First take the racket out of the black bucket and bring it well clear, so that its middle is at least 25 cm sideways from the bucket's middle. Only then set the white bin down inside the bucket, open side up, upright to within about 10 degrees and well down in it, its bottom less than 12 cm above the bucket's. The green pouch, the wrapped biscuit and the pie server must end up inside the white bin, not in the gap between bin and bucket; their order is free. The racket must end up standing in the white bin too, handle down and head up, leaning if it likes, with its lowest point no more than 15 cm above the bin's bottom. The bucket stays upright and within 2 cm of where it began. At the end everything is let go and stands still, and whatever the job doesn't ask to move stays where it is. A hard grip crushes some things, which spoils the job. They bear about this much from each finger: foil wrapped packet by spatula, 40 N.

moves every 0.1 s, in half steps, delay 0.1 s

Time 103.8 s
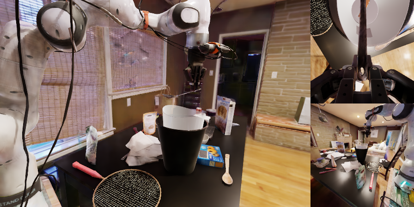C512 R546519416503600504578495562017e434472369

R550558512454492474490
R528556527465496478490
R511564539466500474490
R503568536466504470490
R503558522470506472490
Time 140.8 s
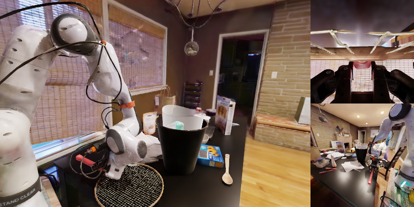C512 R422620423424550542451499413026e432474379

R502484488
R503486494
R504490498
R502496500
hold
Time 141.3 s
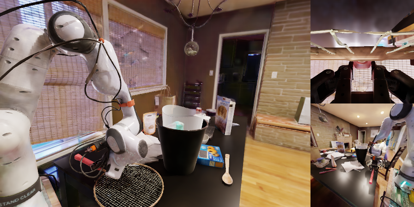C512 R422618421423549541452497412026e432473377

hold
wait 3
R528464496495504505490
R558426493491510509490
R592396490487516512490
R616382491485522510490
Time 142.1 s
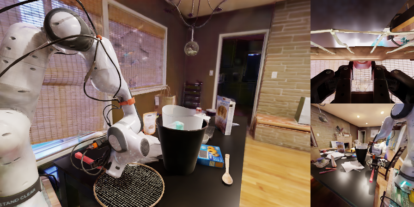C512 R425613420422548541450492414026e430472375

R628380490483524508490
R626386490481524508490
R624392490481522506490
R624396492480522505490
R624398494480522501490
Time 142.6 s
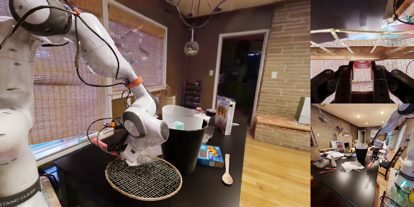C512 R447592417426548547438481424026e423466365

R622396494479522497490
R619392497479522491490
R617386497480522484490
R611380500479520476490
R605376503480520472490
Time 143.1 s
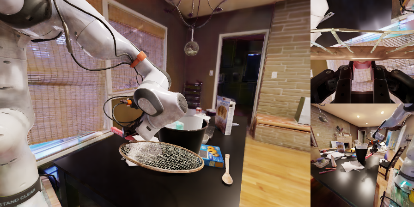C512 R468572415437558551426475437026e416463359

R601372505480518466490
R600374507479518460490
R600380511476518455490
R597386520476516453490
R594394526474514453490
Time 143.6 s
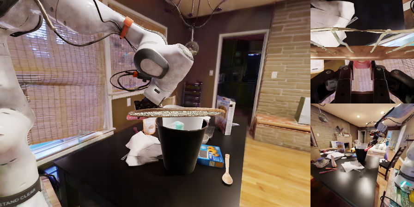C512 R486548413458576549415485450026e404460353

R595402530474512453490
R599410534474510453490
R601414535474510453490
R604422537472508455490
R606424541470508455490
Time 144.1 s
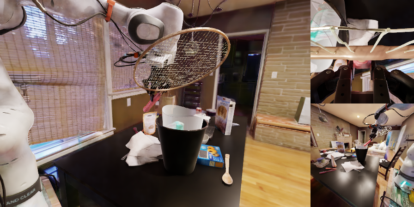C512 R501529414487592536409503459026e397459351

R611430544470508457490
R615436548469506460490
R617448550469506464490
R620460553469504466490
R606476553475502475490
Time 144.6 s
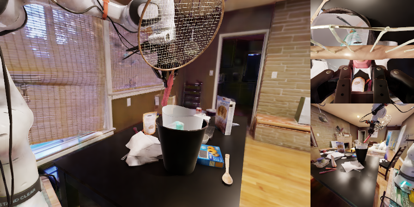C512 R517514415515598516409520463026e398459354

R606500557473500479490
R611520560467498482490
R592528557474496485490
R570556562477494495490
R552580558480490503490
